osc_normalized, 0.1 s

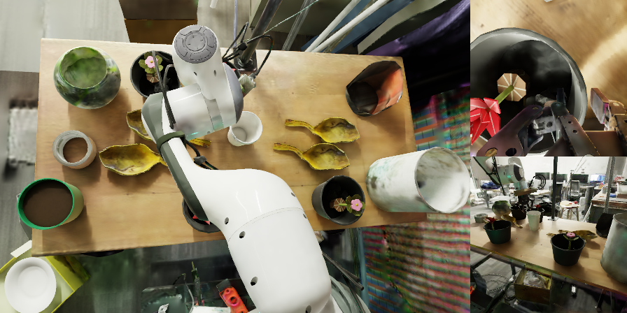R 738 143 78, 11 -12 -99, -71 68 -16, 30. Camera 444 211 842, 16 -21 -97, -2 -98 21

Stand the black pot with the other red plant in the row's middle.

[0.000, 0.002, 0.007, 0.000, 0.000, 0.000, 0.29]
